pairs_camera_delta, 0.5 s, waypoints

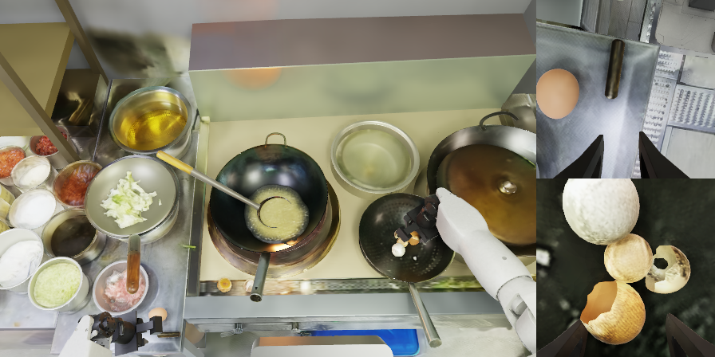R 487 180 1418, -5 53 85, -52 -74 43, 59. L -351 448 1211, 29 43 85, 18 85 -49, 28. Camera 1372, -2 -50 -87

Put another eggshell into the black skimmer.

R: position x=-42 y=-8 z=-52 rotation rx=-0.2 ry=-1.4 rz=-3.8 grip=+1 | L: grip=+1
